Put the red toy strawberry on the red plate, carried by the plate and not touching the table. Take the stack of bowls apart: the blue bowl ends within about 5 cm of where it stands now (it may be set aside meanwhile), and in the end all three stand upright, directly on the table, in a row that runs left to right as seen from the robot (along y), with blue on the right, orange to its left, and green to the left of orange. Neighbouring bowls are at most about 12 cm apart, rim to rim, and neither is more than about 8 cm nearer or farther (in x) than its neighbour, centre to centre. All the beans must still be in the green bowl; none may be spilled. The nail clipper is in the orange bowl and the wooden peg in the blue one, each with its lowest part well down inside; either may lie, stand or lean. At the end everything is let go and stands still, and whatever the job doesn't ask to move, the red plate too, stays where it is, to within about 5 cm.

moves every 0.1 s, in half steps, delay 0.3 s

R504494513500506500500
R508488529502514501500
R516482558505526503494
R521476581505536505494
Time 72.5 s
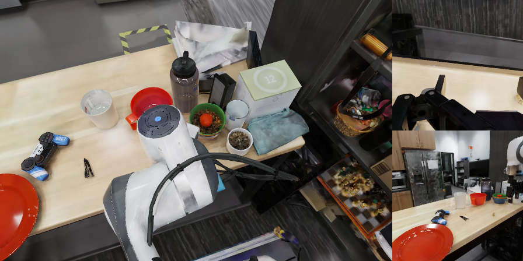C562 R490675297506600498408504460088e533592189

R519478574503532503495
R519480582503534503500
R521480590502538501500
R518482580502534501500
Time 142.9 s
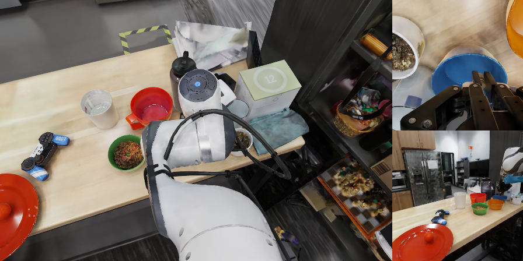C562 R508678346507596528402502520012e513581215

R502542529509514502490
R500538523507512502490
R498526515507510502490
R495522512507506502490
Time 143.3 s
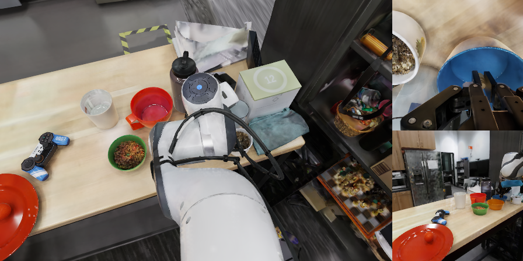C562 R510685350510595529404502527012e512579222

R495518512507506502490
R494518510507506502490
R496520509505506503490
R496522509505504503490
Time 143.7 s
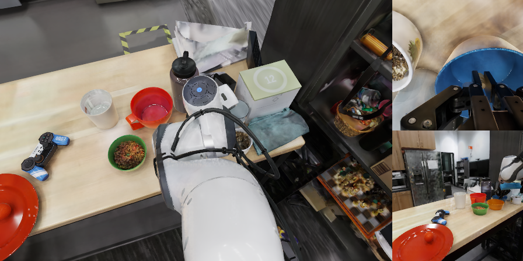C562 R511688352510595530404502528012e512579226

R496518507505504503490
R494514508507504502490
R493508506507504502490
R493504504507506502490
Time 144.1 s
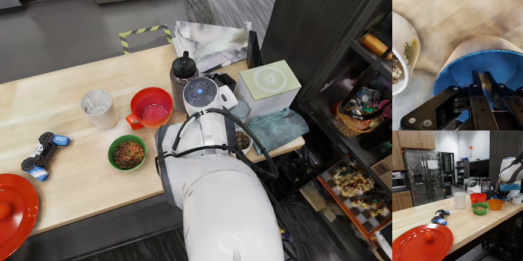C562 R511691353510595529404502528012e512579228

R494502502505506503490
R494502502505506503490
R496502499504504501490
R495504497
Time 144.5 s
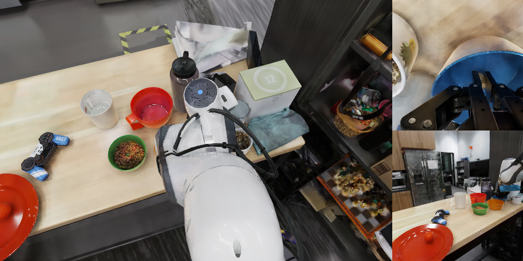C562 R511692353510595530404501529012e512579230

R497504497
R499502496
hold
hold
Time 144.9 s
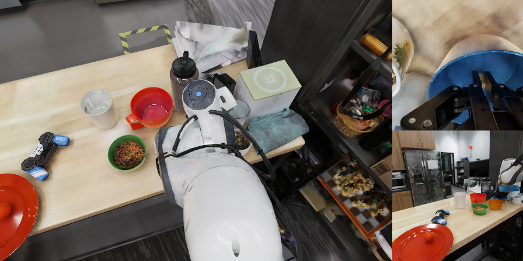C562 R510692354510594531405500530012e512579230

hold
hold
hold
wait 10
R501500498500500500514
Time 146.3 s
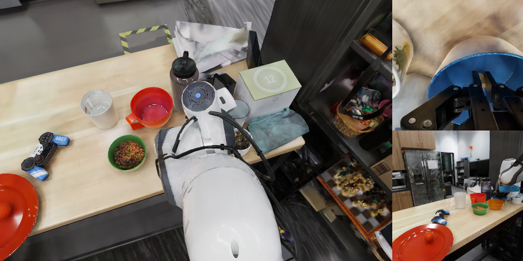C562 R510692354510594532405500531012e512579229

R502500499500500500511
R502500499500500500511
hold
hold
hold
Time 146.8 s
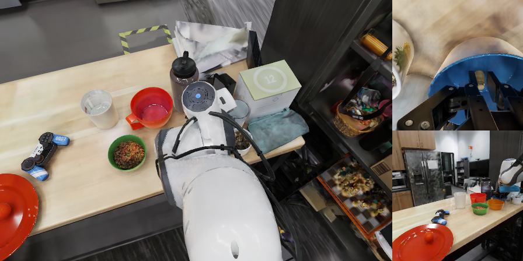C562 R510692353510594532405500531023e512579229

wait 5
R498484494
R497468488
R492436479
R489412468
R484388465499498502516
R480374466497498505516
